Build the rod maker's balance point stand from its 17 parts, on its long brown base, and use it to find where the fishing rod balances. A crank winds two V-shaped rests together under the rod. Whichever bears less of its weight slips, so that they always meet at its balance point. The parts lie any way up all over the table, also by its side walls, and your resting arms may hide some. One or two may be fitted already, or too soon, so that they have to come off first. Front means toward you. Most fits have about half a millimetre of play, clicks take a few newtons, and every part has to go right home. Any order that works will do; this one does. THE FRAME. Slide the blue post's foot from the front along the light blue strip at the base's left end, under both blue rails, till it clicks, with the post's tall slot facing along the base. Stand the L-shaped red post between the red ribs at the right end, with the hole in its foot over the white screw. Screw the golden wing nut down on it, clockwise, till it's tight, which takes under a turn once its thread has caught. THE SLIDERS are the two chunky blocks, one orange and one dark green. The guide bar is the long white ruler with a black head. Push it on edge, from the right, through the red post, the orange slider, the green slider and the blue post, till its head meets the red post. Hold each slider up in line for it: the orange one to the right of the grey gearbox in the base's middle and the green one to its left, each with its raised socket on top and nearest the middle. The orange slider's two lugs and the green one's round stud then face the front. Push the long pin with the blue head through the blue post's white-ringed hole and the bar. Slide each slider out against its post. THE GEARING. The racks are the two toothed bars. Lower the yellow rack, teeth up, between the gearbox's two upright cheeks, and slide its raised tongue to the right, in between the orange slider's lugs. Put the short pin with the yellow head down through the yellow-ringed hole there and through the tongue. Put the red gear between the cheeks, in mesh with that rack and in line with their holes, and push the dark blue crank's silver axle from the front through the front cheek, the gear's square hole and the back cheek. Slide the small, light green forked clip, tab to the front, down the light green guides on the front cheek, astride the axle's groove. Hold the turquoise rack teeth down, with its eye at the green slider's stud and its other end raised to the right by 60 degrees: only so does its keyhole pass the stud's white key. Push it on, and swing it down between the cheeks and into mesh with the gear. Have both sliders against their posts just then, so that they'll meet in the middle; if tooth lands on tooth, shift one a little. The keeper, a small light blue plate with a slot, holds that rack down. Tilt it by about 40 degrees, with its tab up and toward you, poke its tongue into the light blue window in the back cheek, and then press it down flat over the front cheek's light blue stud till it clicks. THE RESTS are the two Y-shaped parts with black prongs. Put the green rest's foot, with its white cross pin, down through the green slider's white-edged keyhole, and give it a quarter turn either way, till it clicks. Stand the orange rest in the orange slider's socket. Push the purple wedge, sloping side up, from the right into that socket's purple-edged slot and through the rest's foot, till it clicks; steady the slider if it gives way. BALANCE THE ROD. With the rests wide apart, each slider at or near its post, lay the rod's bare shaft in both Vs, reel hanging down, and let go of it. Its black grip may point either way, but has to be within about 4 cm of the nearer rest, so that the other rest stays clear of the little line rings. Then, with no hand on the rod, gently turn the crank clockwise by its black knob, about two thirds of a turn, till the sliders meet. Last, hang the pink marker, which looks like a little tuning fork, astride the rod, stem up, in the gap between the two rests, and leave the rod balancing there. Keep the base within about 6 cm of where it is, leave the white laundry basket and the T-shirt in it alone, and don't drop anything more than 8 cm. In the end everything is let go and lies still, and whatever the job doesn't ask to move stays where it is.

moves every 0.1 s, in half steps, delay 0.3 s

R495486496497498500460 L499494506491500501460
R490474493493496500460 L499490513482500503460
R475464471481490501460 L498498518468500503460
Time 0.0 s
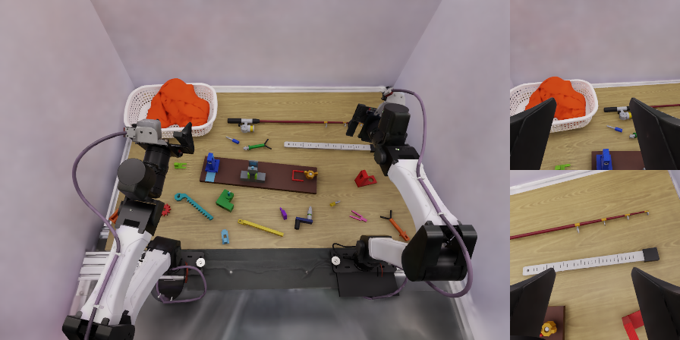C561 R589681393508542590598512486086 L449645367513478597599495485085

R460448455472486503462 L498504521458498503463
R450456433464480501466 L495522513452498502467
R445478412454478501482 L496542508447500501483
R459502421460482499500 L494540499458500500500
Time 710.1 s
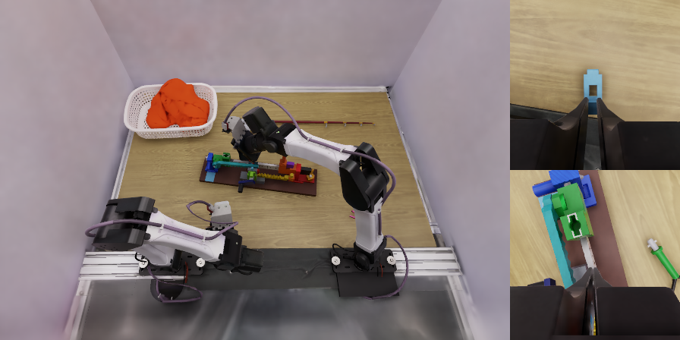C561 R488710379436572526539501592000 L477726314487571569598501518010

R464500501
R470494502
R473490500
R474488499
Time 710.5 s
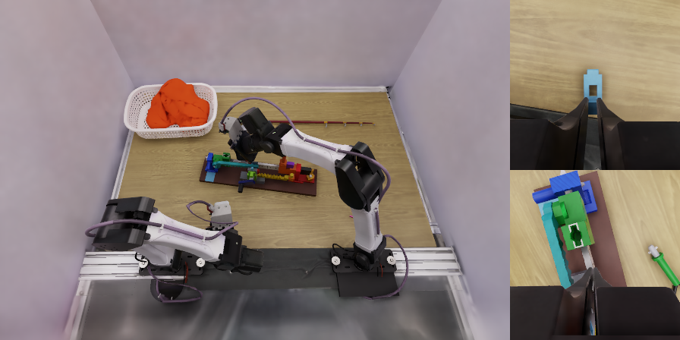C561 R485712379436572526538500592000 L477726314487571569598501518010

R474488499
R476488497
R479490498
R489494498
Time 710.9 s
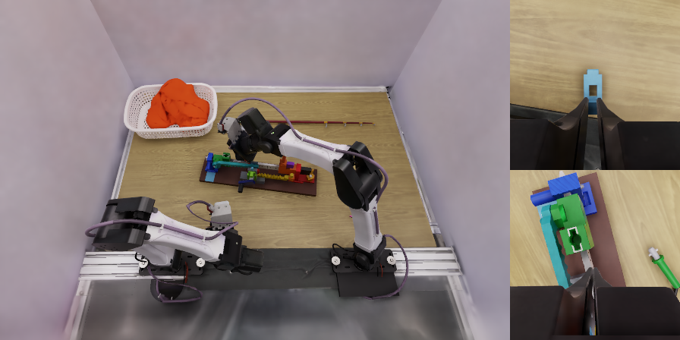C561 R484712380436572527538500592000 L477726314487571569598501518010

R496498501
hold
hold
hold
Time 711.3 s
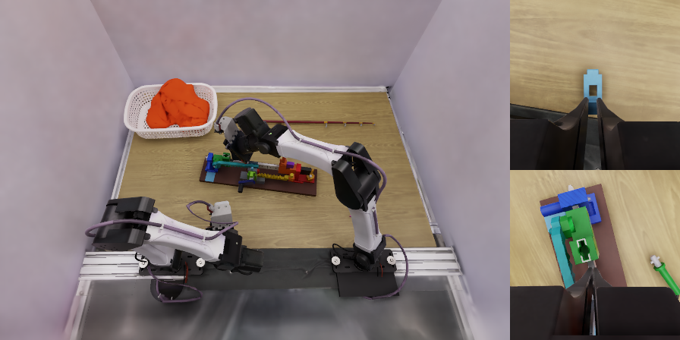C561 R481711379434570527538499593000 L477726314487571569598501518010

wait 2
R494502502
R487502502
R482500503
R482502498
R484500494500498500500
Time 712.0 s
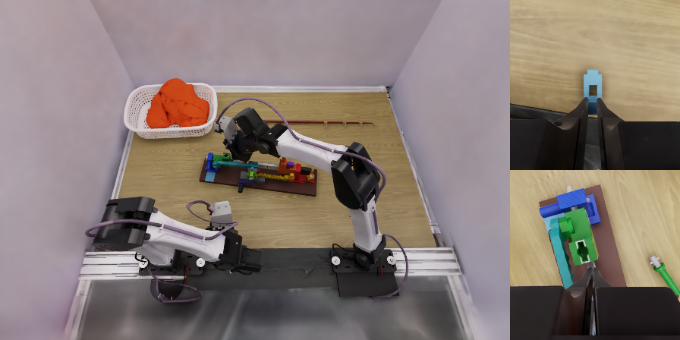C561 R481711380434570528538499592000 L477726314487571569598501518010

R487498492
R486496490500496503500
R481492491499496506500
R481492491499496506500
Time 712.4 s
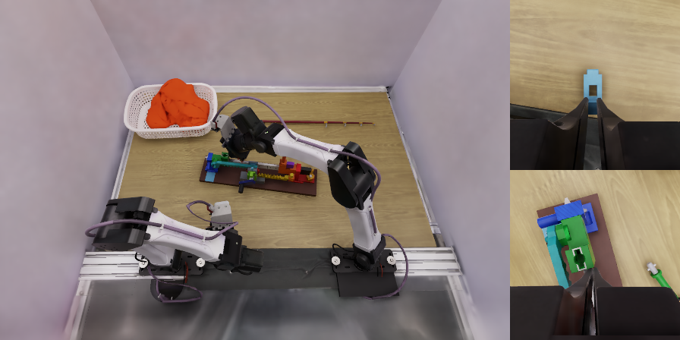C561 R479710381434570529539498592000 L477726314487571569598501518010

R481492491499496506500
R483494490501496504500
R483494490501496504500
R483494490502496506500
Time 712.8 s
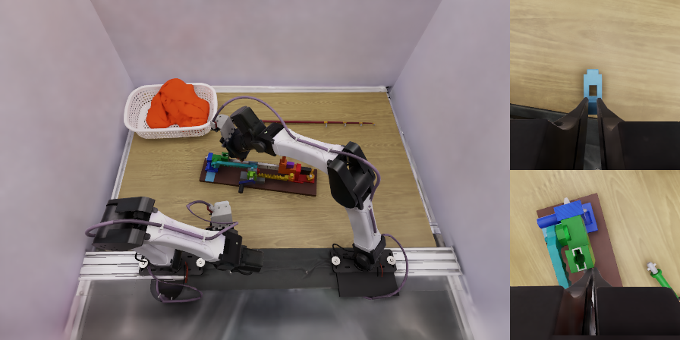C561 R479710381435570529539498592000 L477726314487571569598501518010

R483494490502496506500
R484494492502496506500
R484494492501496504500
R484492492501496504500
R484494492499496506500
R485494493499496506500
R485494493499496506500
R485494493499496506500
R485494493499494506500
R485494493499494506500
R485494493499494506500
R485494493501494504500
R492498496500498503500
R500502500500500500500
R514498500
R529496499
R550478491
R572456483
R572446488
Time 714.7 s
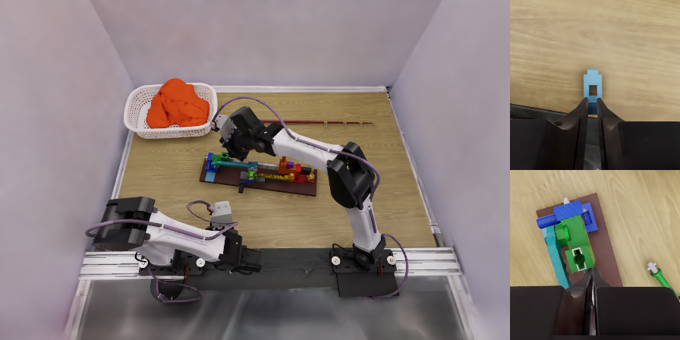C561 R479711381435570529540498592000 L477726314487571569598501518010

R577426484505502504500
R583430478504502502500
R594442467502502499500
R584456480
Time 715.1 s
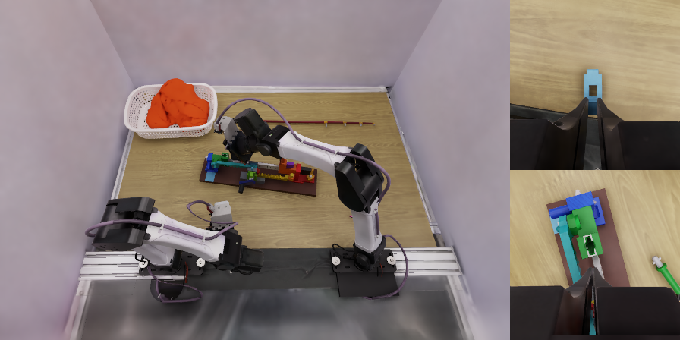C561 R481704377431566529537499593000 L477726314487571569598501518010

R579458473502502499500
R579466463500500500500
R583470448500498500500
R570470460
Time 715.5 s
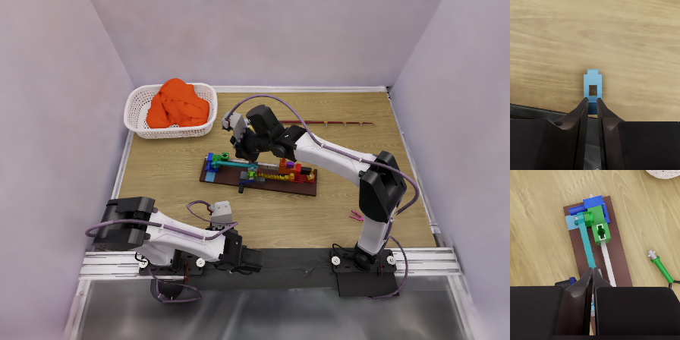C561 R486693371426560529536498593000 L477726314487571569598501518010

R562476453503498508500
R560492443503496510500
R562510421501494512500
R546502440501496509500
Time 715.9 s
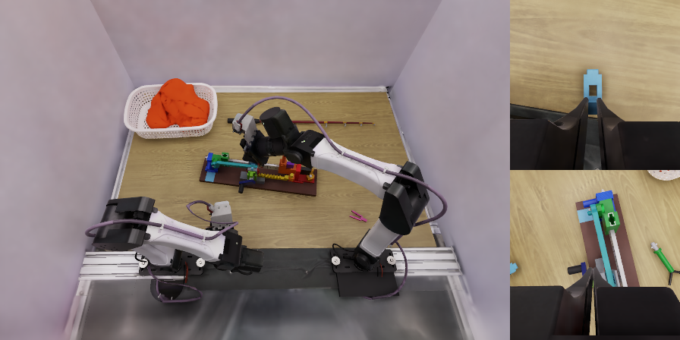C561 R492687364423557528533498594000 L477726314487571569598501518010

R538510446505496514500
R537532452503496515500
R545564439502496513500
R536550454500498510500
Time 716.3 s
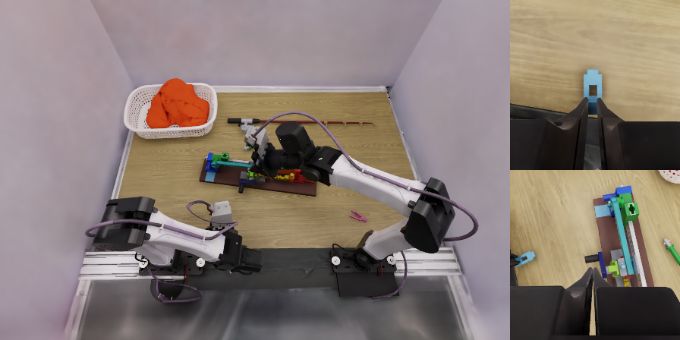C561 R497684352416547525528498596000 L477726314487571569598501518010

R532542462504498512500
R531544471505498514500
R541568461505498514500
R537558469501500509500
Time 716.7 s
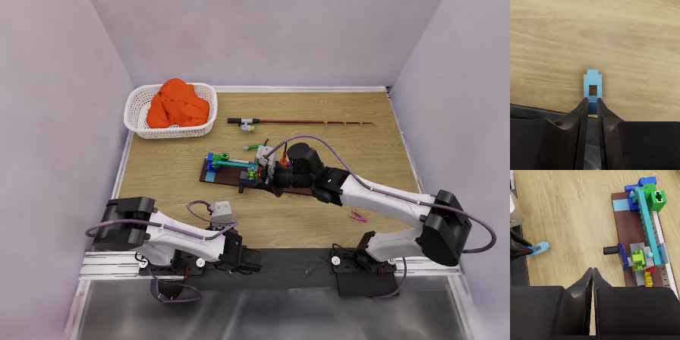C561 R500692342411541521523500597000 L477726314487571569598501518010

R535554473503500510500
R533550477504502512500
R540562474504502509500
R538562478
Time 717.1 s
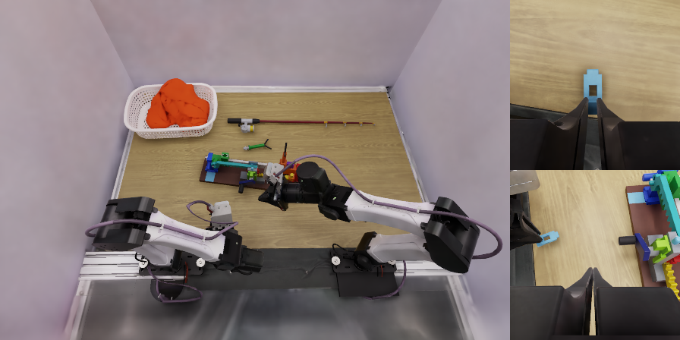C561 R504701335408535518520500598000 L477726314487571569598501518010

R532550490502504503500
R523530501
R520526508
R519524509499506496500 L504484499
